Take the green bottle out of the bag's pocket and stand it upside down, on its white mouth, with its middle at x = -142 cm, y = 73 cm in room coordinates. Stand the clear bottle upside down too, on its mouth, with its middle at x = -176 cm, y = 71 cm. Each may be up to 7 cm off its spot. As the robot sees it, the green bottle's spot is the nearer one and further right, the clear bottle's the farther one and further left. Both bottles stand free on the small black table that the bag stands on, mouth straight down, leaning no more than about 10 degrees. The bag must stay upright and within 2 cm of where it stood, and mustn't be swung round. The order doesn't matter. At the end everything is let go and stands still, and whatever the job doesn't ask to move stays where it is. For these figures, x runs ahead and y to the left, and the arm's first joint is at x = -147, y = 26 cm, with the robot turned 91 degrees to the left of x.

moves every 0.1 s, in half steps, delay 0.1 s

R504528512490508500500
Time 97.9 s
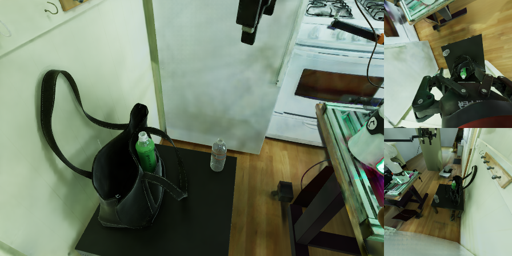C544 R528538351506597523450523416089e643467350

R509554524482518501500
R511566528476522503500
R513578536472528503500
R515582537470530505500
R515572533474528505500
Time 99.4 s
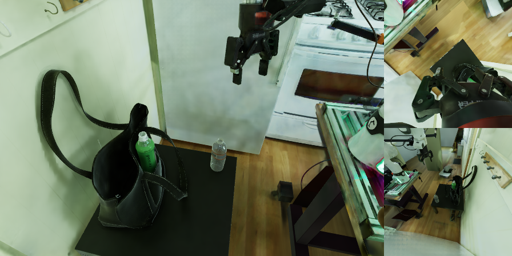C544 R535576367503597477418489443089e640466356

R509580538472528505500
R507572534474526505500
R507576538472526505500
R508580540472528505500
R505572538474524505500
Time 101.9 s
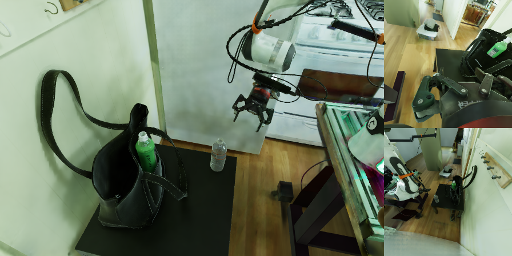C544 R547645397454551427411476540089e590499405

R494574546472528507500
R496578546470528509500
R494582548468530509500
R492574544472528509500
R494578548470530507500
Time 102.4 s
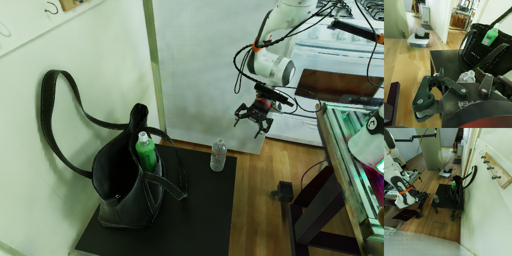C544 R550658404442538428419483557089e589517418

R494582550468532507500
R492572548470530505500
R492578548468532507500
R490582548466534507500
R488572545470530509500
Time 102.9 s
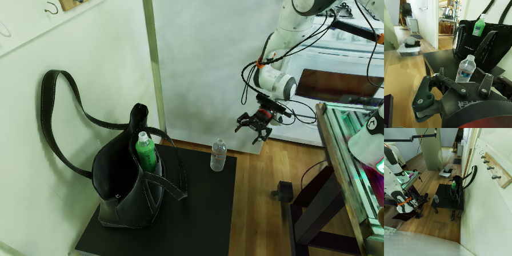C544 R552672410430526434430491571089e595538428

R479578535472532513500
R473576527475532515500
R467572521479532517500
R467564515481528517500
R469552515485524517500
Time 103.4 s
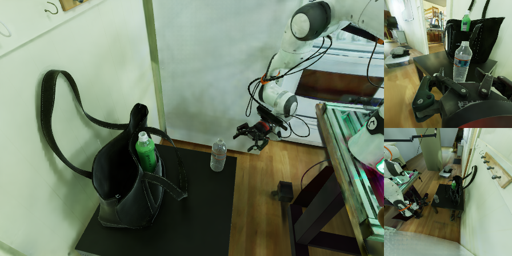C544 R550686413418514444444498583089e603558433

R471540515489520514500
R475530517490518512500
R479522519492516510500
R481516519492514510500
R483514519492514510500
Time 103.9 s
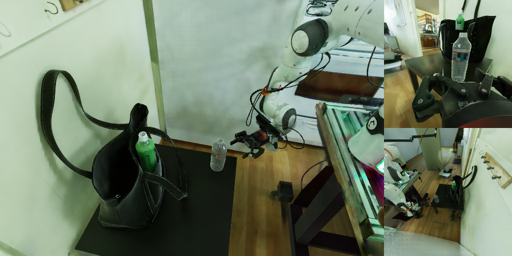C544 R547694412413506451451499587089e607571432

R485514517492514508500
R485514517492514508500
R489510514494512508500
R491504516494510506500
R493500518494510504500
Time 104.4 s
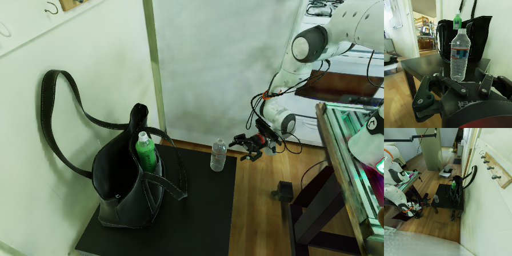C544 R545697411411503455455499589089e609576431

R493496518496508504500
R493494518496508504500
R495494518496506504500
R497496514496506502500
R498498510
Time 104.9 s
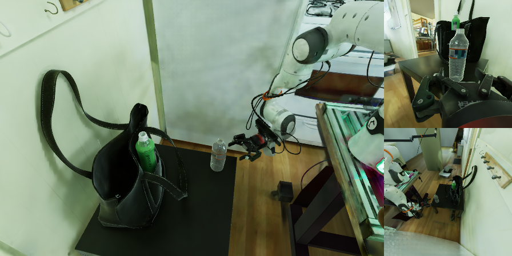C544 R544697413410501457457499590089e610577431

hold
hold
hold
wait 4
R473500485
R445500474
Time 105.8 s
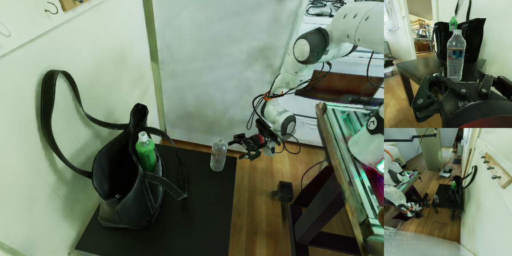C544 R544696414409500458458500591089e610578431

R445502472
R439508464
R443512466
R447512470
R465512479
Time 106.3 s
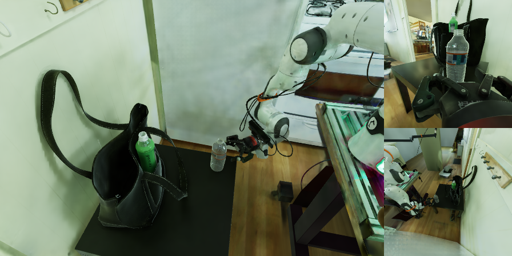C544 R533695410409498459459500591089e607578429

R471512483
R477514487
R477514487
R477514485
R477514485e473502487
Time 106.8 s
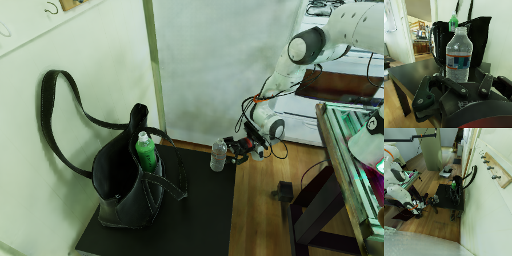C544 R528695407409498459459500591089e604578428

R479514485e471502485
R479514485502498496500
R485514485504496496500
R496514490504496496500
R504512496
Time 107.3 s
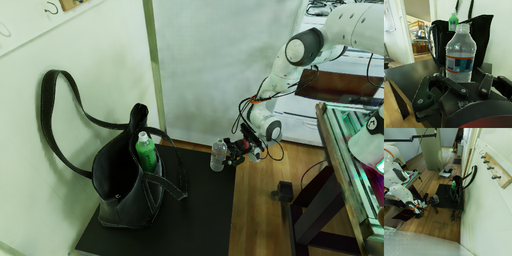C544 R524695405409498459459500591089e601578426

R506512498502498496460
R508512498502498496460
R506512498502498496460
R506512498502498496460
R506512498502498496460
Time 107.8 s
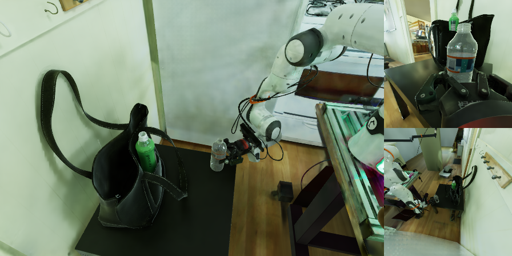C544 R523695405409498459459500591065e601578426

R506512498502498496460
R506512498502498496460
R506512498502498496460
R506510498
R506510498
R506510498
R506510498
R506510498
R506510498
R506510498
R506510498
R506510498
R506510498
R506510498
R506510498
R506492498
R506474498
R501450476488498488490
R498424452471498483490
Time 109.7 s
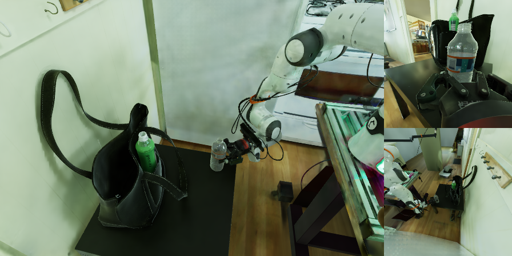C544 R524695405409498459459501591062e601577426

R493414428461498478490
R486412410455498476490
R489428424465498479490
R489438418465500479490
R491448414465502479490
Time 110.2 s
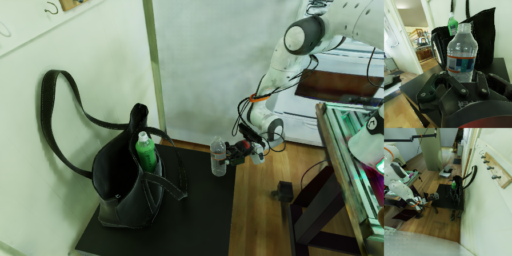C544 R522686395409499459460526588062e597569428

R491454424469502481490
R491456416467502481490e476458495
R488456410463502481490e474462493
R489458422467500483490
R487456414465500483490
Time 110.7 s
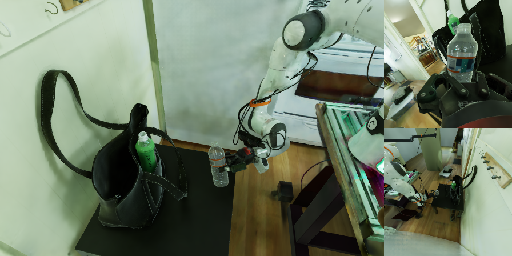C544 R521683381408500461466548580062e594566427

R485456413463500481490
R487458424469500483490
R487458418467500483490
R487456414463502483490
R489460424467502485490e478474489
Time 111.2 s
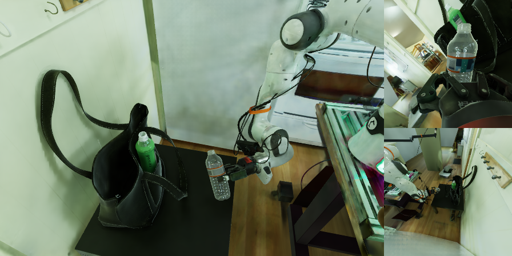C544 R519680367407500462472568568062e591565425

R492466446443500474490e484476495
R495472468417498465490
R495474486394498458490
R496474498386500454490
R498476498382500453490
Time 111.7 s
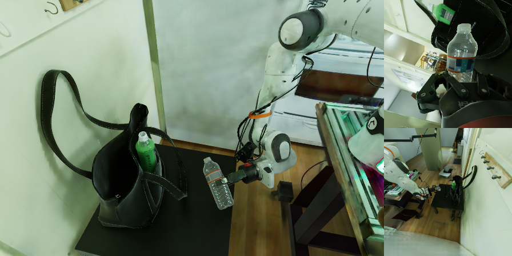C544 R518679359407501463489595529062e589565423

R498474498378500453490e515484515
R500472496378500453490e515484515
R500472492376500453490
R495474462398500462490
R487476432421502471490
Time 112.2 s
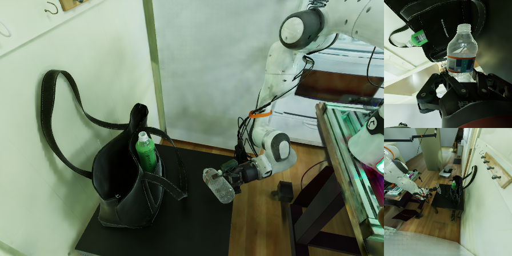C544 R517679359407502463520587455062e590565424

R487476434449502484490
R481482423457504486490e483516483
R479488419457506486490e475520473
R481488435468504489490
R479484423466502489490
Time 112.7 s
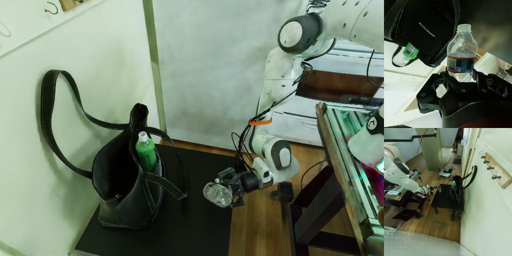C544 R515679348407503464530562427062e589569422

R475484419462504489490
R478484439470504493490e467510465
R475488431466506491490e462514457
R473490423462506489490
R473488435470504493490
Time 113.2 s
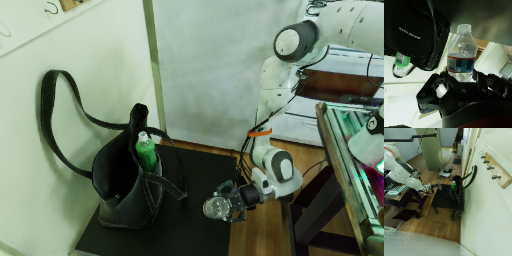C544 R513680335406504466532541415062e584573416

R471488427466504493490e462516449
R471490431464506493490e462516445
R474490441470504495490
R476492439470504495490
R476496447470504495490e466510447
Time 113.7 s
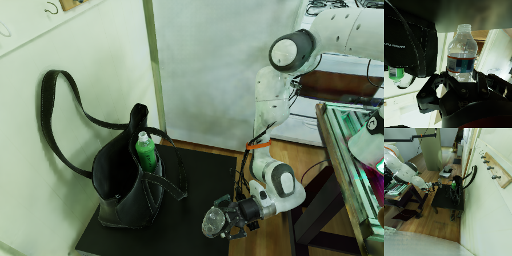C544 R510681322406504467533519407062e577576407

R476498457470506495490e468508447
R481498465476504497490
R485498471486500501490
R485500481494500504490e468494449
R486502491e468492447
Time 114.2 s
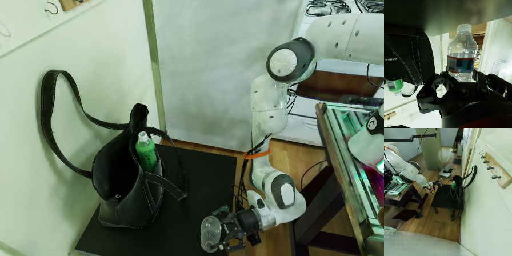C544 R508684315405504468532502405062e573579399

R490502488
R491500482500498506490
R489498484e472490449
R490498490e472488449
R494494492
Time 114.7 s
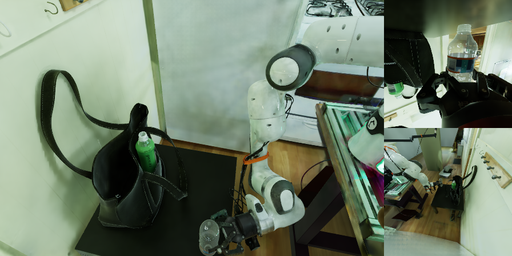C544 R507688314405504470531501405062e569579392

R494486488502498506490
R494480492
R492478498
R494478500
R494480500
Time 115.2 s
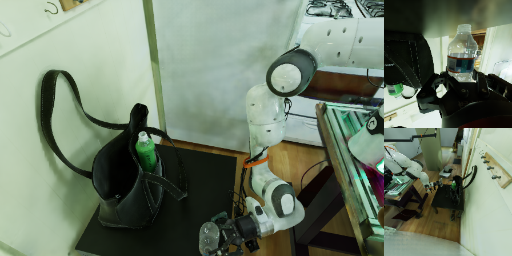C544 R507689313405503470530502405062e567579387

R496482498
R498484496
R500488496
R504490496
R506494498
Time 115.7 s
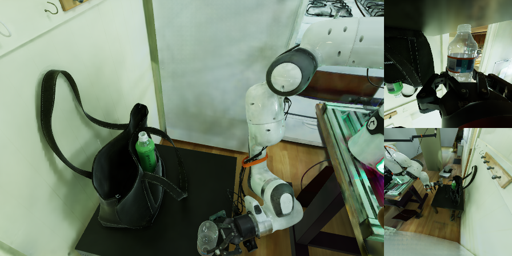C544 R506687313405501469531502405062e567578387

R506498500
R504500502
hold
hold
hold
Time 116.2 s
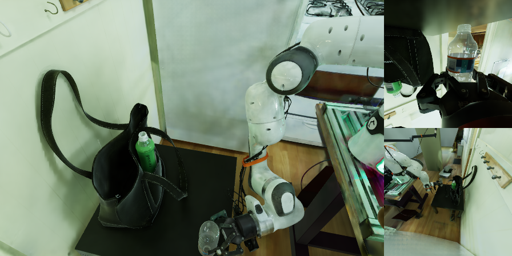C544 R507686313405501469531503405062e566577387

hold
R498504502498500500490
R498508500496500498490
R498512500
R498516500e493504472
R498520500e491506466
R498522498
R496520494
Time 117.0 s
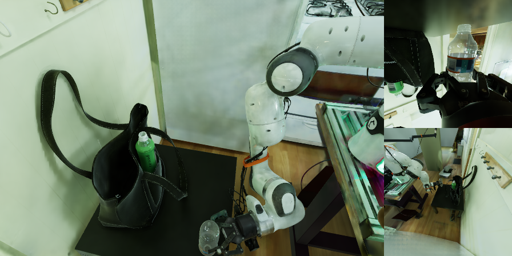C544 R507688314405502470530503405062e566577385

R492520494
R490520498e495512470
R492522498e497514468
R494524496
R494524492
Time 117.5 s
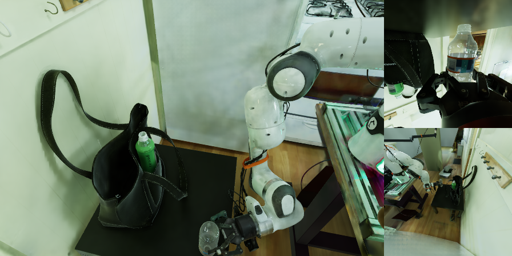C544 R507690314405503470531503405062e565578382

R494524494
R494526496
R496528498
R498532496e505528474
R500534496e505530472
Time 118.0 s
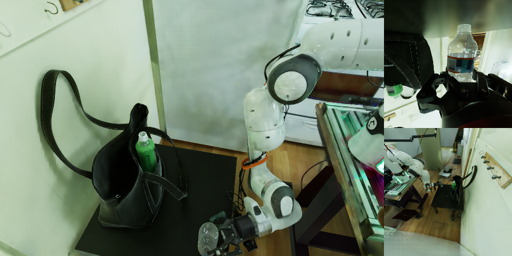C544 R506691314405502469531503405062e564578379

R500534494
R500534494
R500500500500500500490
R500500500
hold
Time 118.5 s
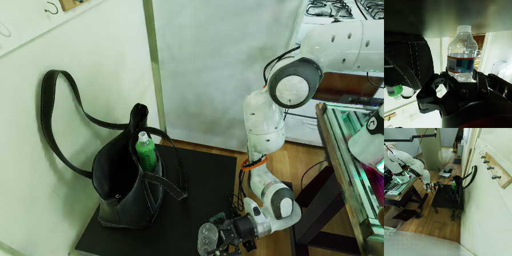C544 R506691313405501469531504405062e564578377

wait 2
R502504498
R502504498
R502502498500500500527
R502502498500500500527
R502502498500500500527
R500502498500500500519
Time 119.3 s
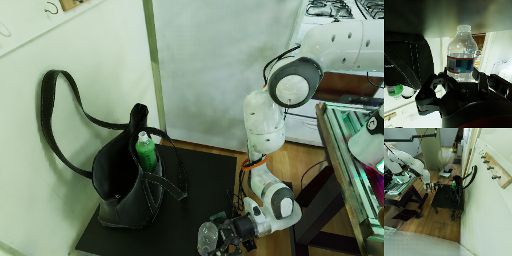C544 R506691314405502469531504405074e564578377

R500502498500500500511
hold
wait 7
R524492509500498500500
R551480518500496500500
R573468527
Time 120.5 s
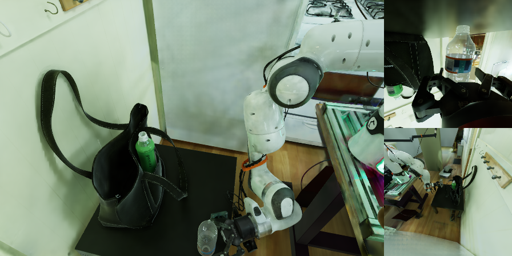C544 R507692314405502469531504405089e563578378

R585454535498494502500
R564436554
R539422571496500502500
R496406594496506502500
R466394609496512504500
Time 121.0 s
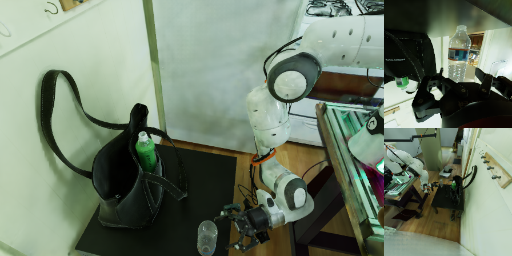C544 R518687321405502469531504405089e564574382

R449386618496514504500e514394600
R443384622494514502500e522392605
R443386624492516502500
R445392622492516500500
R445394616490516498500
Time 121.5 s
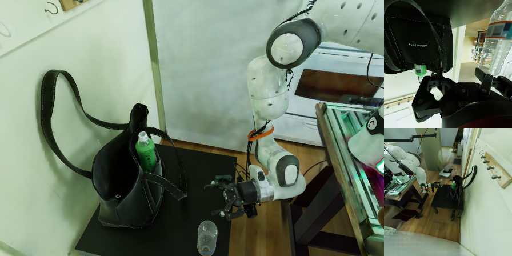C544 R507671344402498481519505402089e565559396

R444396610490514498500e554400592
R448408598492514498500e557414586
R451420590492514498500
R459430582492512498500
R476452551494506498500e546460552
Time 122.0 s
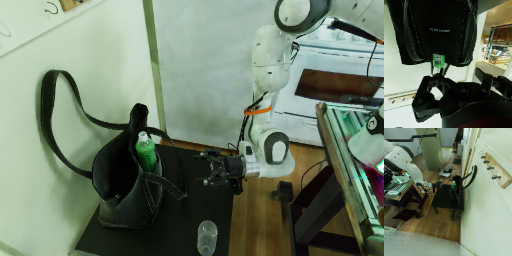C544 R496655364400496493507503400089e572546409

R462468542494506498500e540480542
R446478540494508498500
R436484543496510500500
R429496539498510502500e523522525
R433504529498508502500e521534523
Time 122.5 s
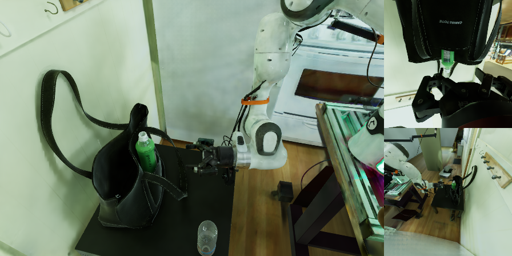C544 R489650372400496499501501400089e577542415

R441512524498508502500
R453518524498508500500
R461520522498508500500
R467520517498508500500e523548523
R469516515498506500500e525546525
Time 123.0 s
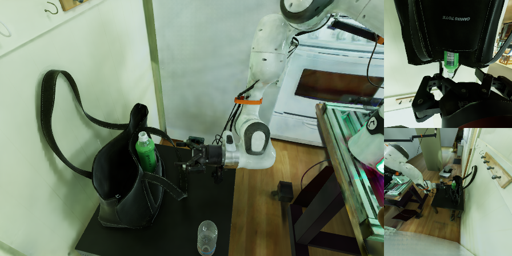C544 R480651374400496501499501400089e578545416

R471514517498506500500
R475512519
R475510517500504502500
R478508513e519534517
R482504511e519530517
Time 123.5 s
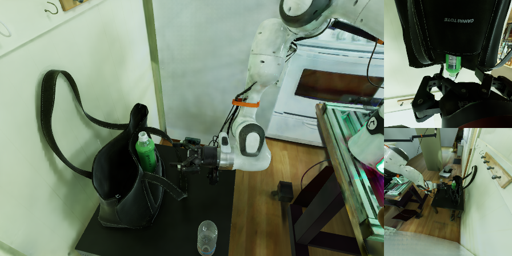C544 R476652375400496504496501400089e579549417

R488504510
R492502510
R494502508
R494500506
R494500506
